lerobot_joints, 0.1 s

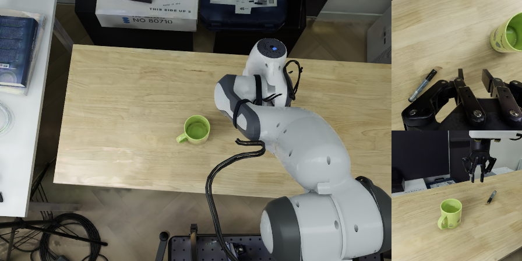R joints 2 29 3 -114 6 131 24, 547 73 160, -22 10 -97, 40 92 0, 37. Camera 261 226 1340, 19 0 -98, -2 -100 0
{"j1.pos": 2.0, "j2.pos": 29.2, "j3.pos": 3.4, "j4.pos": -114.0, "j5.pos": 6.0, "j6.pos": 131.1, "j7.pos": 24.1, "grip.pos": 42}

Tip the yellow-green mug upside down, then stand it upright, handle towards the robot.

{"j1.pos": 6.2, "j2.pos": 23.7, "j3.pos": 4.6, "j4.pos": -122.2, "j5.pos": 2.2, "j6.pos": 138.3, "j7.pos": 25.5, "grip.pos": 42}
